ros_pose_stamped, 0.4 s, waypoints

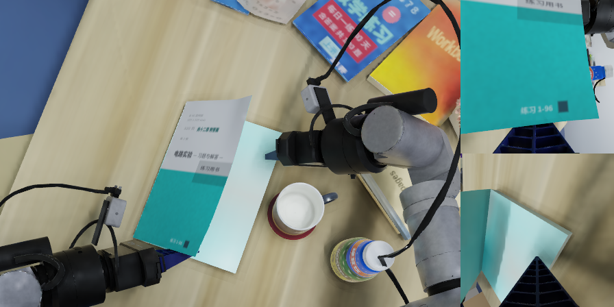R 408 -21 31, -4 65 -76, 33 -71 -63, 0. L 209 51 87, 54 -73 -41, -4 -51 86, 0. Camera 179 -21 1010, 21 7 -98, 30 -95 0
right_pose: {position: {x: 0.4079, y: -0.0210, z: 0.0312}, orientation: {x: -0.923, y: -0.163, z: -0.039, w: 0.346}}
right_gripper: {position: 0.0000}
left_pose: {position: {x: 0.2089, y: 0.0513, z: 0.0871}, orientation: {x: 0.831, y: 0.123, z: 0.254, w: 0.478}}
left_gripper: {position: 0.0000}

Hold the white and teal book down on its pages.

right_pose: {position: {x: 0.4088, y: -0.0223, z: 0.0304}, orientation: {x: -0.925, y: -0.162, z: -0.041, w: 0.340}}
left_pose: {position: {x: 0.2096, y: 0.0599, z: 0.0982}, orientation: {x: 0.832, y: 0.123, z: 0.254, w: 0.478}}
